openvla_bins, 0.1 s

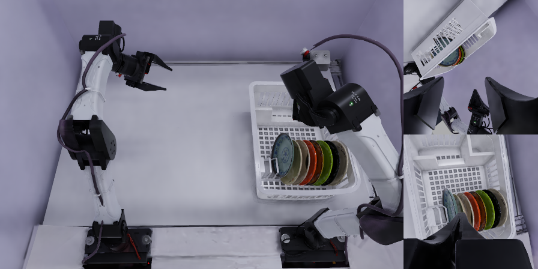R 273 -70 749, 27 -32 91, 96 4 -27, 2. L -118 -175 888, 68 14 72, 31 -94 -11, 56. Camera 968, 0 -50 -87

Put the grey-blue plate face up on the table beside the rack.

127 134 133 124 130 127 62 128 128 128 128 128 128 153
